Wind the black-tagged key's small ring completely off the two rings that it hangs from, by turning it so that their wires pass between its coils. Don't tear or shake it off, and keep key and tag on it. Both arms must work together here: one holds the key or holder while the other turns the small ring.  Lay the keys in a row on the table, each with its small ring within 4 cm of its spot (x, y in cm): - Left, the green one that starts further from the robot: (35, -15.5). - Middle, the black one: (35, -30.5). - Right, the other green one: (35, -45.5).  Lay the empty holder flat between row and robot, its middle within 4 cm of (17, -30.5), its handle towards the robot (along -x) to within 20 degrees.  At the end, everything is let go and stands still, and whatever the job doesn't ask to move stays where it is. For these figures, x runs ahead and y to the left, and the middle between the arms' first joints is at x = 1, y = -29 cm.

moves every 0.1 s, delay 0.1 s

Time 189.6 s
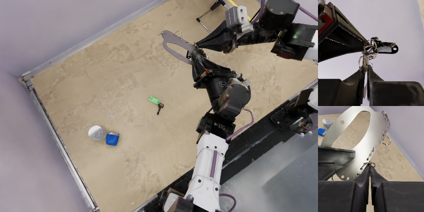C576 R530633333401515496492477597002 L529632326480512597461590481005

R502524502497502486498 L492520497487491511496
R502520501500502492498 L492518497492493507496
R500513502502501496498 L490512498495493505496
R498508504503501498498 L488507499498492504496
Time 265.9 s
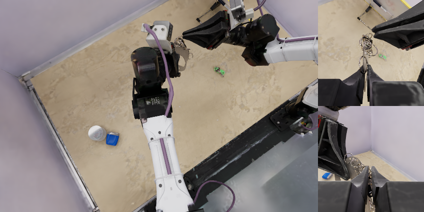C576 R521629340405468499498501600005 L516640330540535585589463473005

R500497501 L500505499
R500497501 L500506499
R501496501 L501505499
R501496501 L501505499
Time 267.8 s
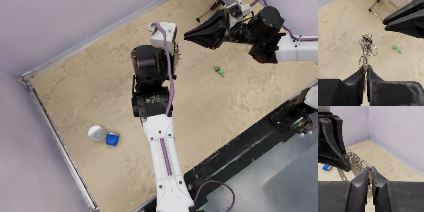C576 R522631340401485502502503600005 L512644328532546583595483472005

R503509491501501479500 L496493495503504528496
R504510491501501479500 L494489495504503528496
R505509490501501479500 L493486495505503528496
R506508490502500479500 L493484495506503529496
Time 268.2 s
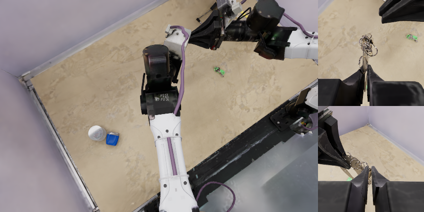C576 R522633339400501504504503600005 L511648327525554580595503469005

R507506489502500481500 L495482495506503528496
R508505489502500482500 L496482494506503526496
R508505489501500483500 L498485494505503525496
R508504489501499484500 L498488493505502524496
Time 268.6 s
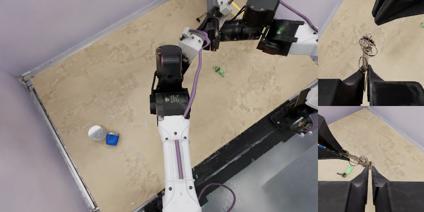C576 R522636338402521506507503600005 L511648326513558580589529465005

R507504489501499484500 L498491492504502524496
R507507489501499484500 L498493492504502524496
R506510489501499483500 L497490494505502524496
R505515490500499482500 L497488496506501524496
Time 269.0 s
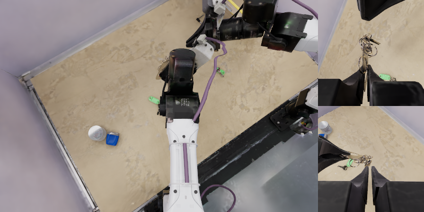C576 R523635336406533507508502600005 L512649324504561579579546461005

R505516491500499482500 L497484497507501523496
R506515491500499482500 L497482499509501523496
R506512491500498487500 L497480500509501517496
R506508492500497491500 L496480501508500511496
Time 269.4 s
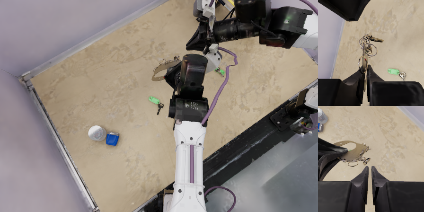C576 R523638335412546508510502599005 L512651322495561579567561457005

R506505493500497494500 L496478502508499506496
R503502494501497496500 L497479502508499503496
R501499494501497498500 L499480501507499502496
R500498494501497499500 L500481501507500501496
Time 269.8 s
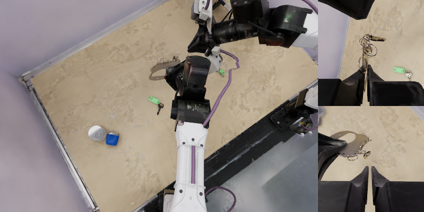C576 R525640335415551508511502599005 L511651323491559580562566458005

R500498494501497500500 L501483501506500501496
R499498496 L501489501504500501496
R500498498 L501497501
R500498499
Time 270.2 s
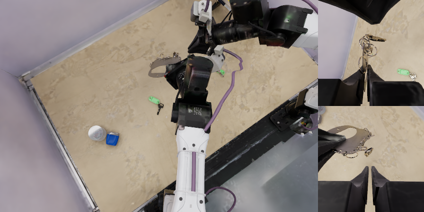C576 R525640334415552507509501600005 L511646323490554584562569463005

R500498499 L500503500
R500498499 L500503500
R500498499 L500503500
R500498499 L500503500
L500503500
L500503500
R500498499 L500503500
L500503500
L500503500
R500500499500500502500 L501501502497502506496
R500501500500500504500 L502499503496504513496
R501502500500500506500 L502497505495506519496
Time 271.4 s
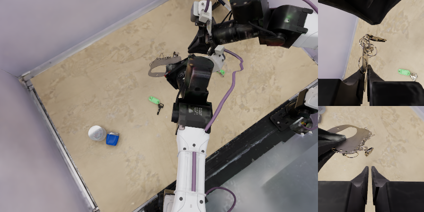C576 R524640334415552507509500600005 L511646323489554583560571462005

R502505500500500507500 L502492505495506522496
R503504500500500508500 L500487506495506524496
R502501502501501510500 L499485506495506525496
R502499502500501510500 L499486507495505525496
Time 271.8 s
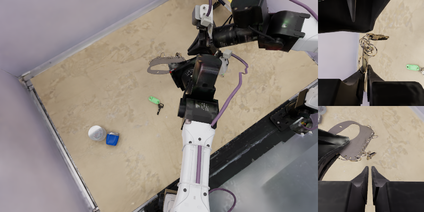C576 R525643333413549506507500600005 L513646325485556581542578454005

R502498503500501511500 L499488505494505526496
R501498504500501510500 L500489504494505526496
R502499504500502510500 L500488504493505526496
R502500505500502510500 L500487504493504526496
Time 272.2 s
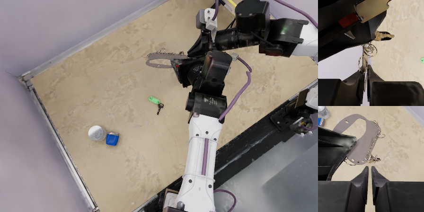C576 R525644332409542505506499600005 L515645327478556580521583448005

R503500506499502510500 L500487505494504526496
R503498506499502509500 L498489503495502520496
R502498504499502509500 L500490503495503519496
R503498504499502509500 L500488504495503520496
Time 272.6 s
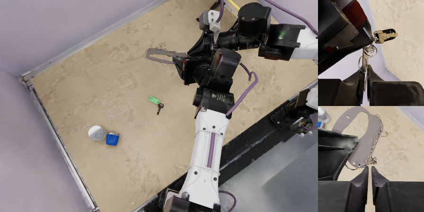C576 R525645333407536506506499600005 L516643328471555578500582442005

R503497503499502508500 L500489503496502516496
R503497502499501506500 L500491502498501512496
R502496501499501504500 L499492501499500507496
R503497502499501503500 L499493501500500504496
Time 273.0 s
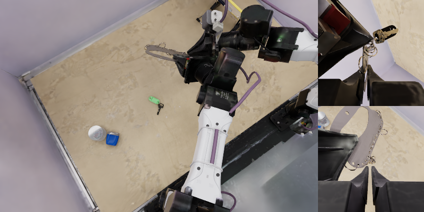C576 R525645333405532507507499600005 L516642329466554577488579440005

R504499502 L500494501
R504500502 L500494501
R504500502 L500494501
R503501501 L499495501
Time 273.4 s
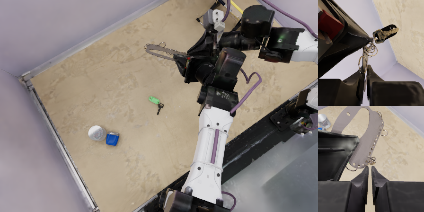C576 R525644333405530507507500600005 L516642329465553577486578439005

R502502501 L498497500
R501504500 L498499500
R501503500 L498500499
R501503500
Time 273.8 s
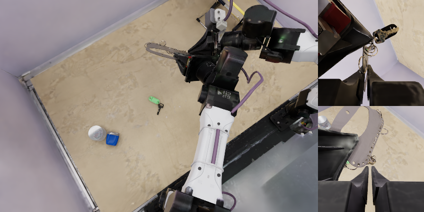C576 R525644333405529508508500600005 L517640329465553577485578440005

R500502500
R500502500
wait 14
R499501501496501503505
R499502502492502506505
R499504503488502508500
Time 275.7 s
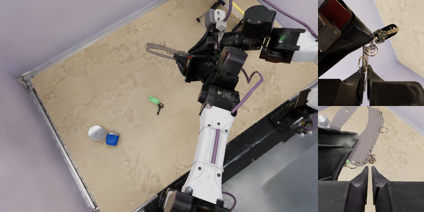C576 R526645333405529507508502600008 L517641329464553577485578440005

R499503504486503510500
R497500505485504512500
R495499504485504513500
R495499504484504513500
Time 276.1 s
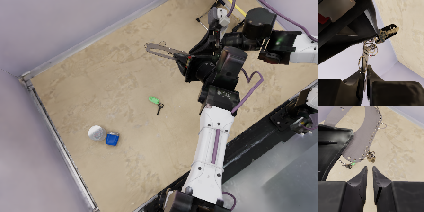C576 R526647334403524506510514598009 L517641329464553577485578440005

R495499505484504513500
R495498505484504513500
R496498505485503513500
R496497504489503511500
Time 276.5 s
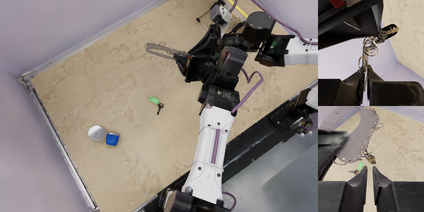C576 R526648335402516507511530595009 L517641329464553577485578440005

R497496503493502508500
R497494502496501506500
R498495502498501504500
R499498503498501503500
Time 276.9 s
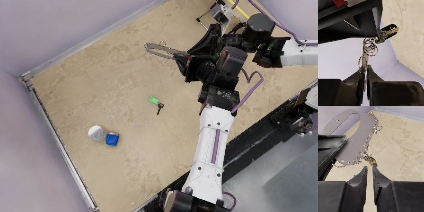C576 R525648335401511507511536593009 L517641329464553577485578440005

R499500503
R499501503
R500503502
R500502501
